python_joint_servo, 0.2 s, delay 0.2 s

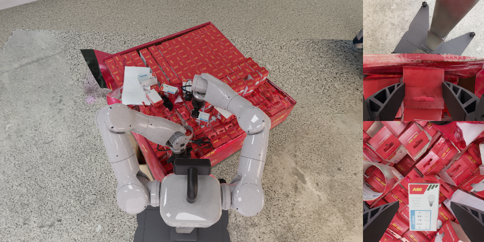R joints 25 -78 -37 -66 60 51 61, 508 -50 115, 4 4 -100, 97 -24 3, 82. L joints 140 72 -133 -127 -45 10 -40, 226 36 22, -15 -10 -98, -54 84 -1, 57. Camera -170 42 1169, 50 0 -87, 3 -100 2
right.servo_j([0.433, -1.358, -0.647, -1.152, 1.048, 0.888, 1.057])
right.gripper.move(0.082)
left.servo_j([2.438, 1.249, -2.318, -2.210, -0.789, 0.183, -0.695])
left.gripper.move(0.057)

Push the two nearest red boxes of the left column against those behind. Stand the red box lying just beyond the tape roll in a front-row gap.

right.servo_j([0.437, -1.360, -0.654, -1.148, 1.058, 0.883, 1.055])
left.servo_j([2.442, 1.251, -2.316, -2.209, -0.787, 0.184, -0.692])
left.gripper.move(0.054)
